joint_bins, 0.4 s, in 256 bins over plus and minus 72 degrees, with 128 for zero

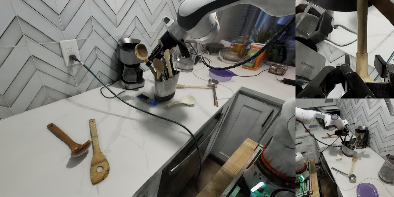R joints 25 -12 -14 -129 32 149 -62, 600 157 228, 46 41 -78, -75 66 -9, 43. Camera 59 598 465, 65 -54 -54, -61 -79 5

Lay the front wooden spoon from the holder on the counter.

128 128 128 128 128 128 128 133
